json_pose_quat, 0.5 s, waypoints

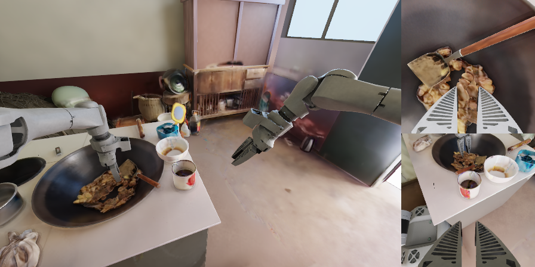R 530 -120 186, 8 52 -85, 99 -15 0, 30. L 595 422 12, 4 1 -100, -88 -47 -5, 44. Base. Camera 46 23 621, 84 0 -55, 0 -100 2
{"right": {"position": [0.530, -0.120, 0.186], "rotation": [0.180, -0.730, -0.625, -0.210], "gripper": 0.030}, "left": {"position": [0.595, 0.422, 0.012], "rotation": [0.017, -0.857, 0.516, -0.015], "gripper": 0.044}, "base": [0.000, 0.000, 0.000]}

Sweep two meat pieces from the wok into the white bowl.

{"right": {"rotation": [0.180, -0.730, -0.625, -0.209], "gripper": 0.032}, "left": {"position": [0.652, 0.342, 0.104], "rotation": [-0.016, -0.890, 0.444, -0.101], "gripper": 0.042}}
